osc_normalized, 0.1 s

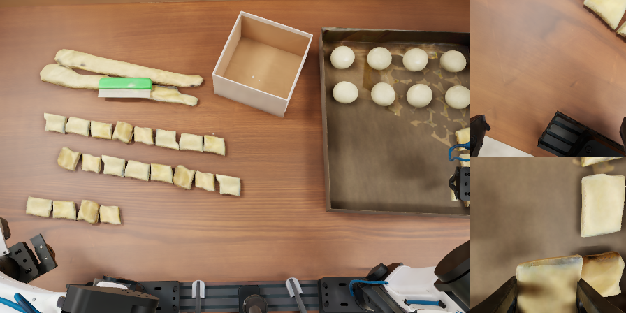R 226 -470 71, 26 -5 -96, -6 -100 3, 39. L 67 433 128, 17 8 -98, 50 -87 1, 94. Camera 38 27 919, 29 0 -96, -2 -100 -1

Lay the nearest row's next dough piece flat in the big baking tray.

[-0.006, -0.011, -0.040, 0.002, 0.001, -0.004, 0.20, 0.000, 0.000, 0.000, 0.000, 0.000, 0.000, -1.00]
